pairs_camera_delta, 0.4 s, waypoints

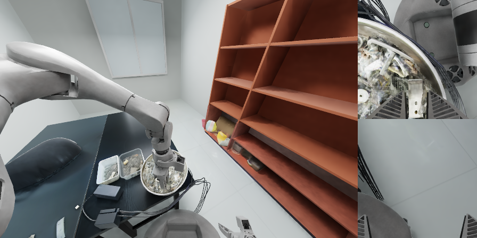R 305 633 591, 2 46 89, 100 -1 -2, 119. L -69 338 515, -1 89 46, -18 45 -88, 26. Base. Camera 675, 0 -84 -54

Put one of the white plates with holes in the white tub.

R: position x=+0 y=+0 z=+0 rotation rx=+0.0 ry=+0.0 rz=-0.1 | L: position x=+1 y=-1 z=+2 rotation rx=+0.3 ry=+0.1 rz=+0.0 grip=+1 | base forward=+0 left=+0 turn_left=+0.0
